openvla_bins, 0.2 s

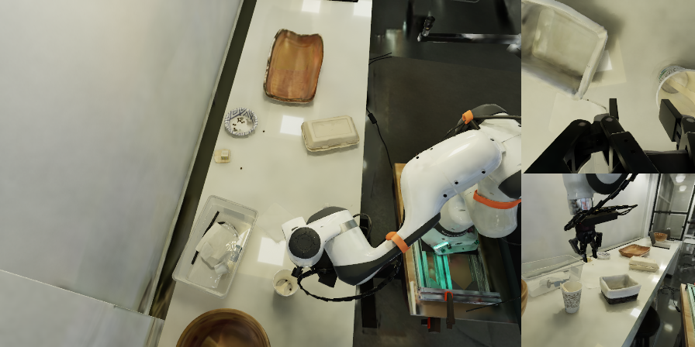R 135 260 1068, 11 32 94, -40 88 -25, 45. Camera 1303, 0 -46 -89

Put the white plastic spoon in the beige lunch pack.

109 158 131 133 135 141 108
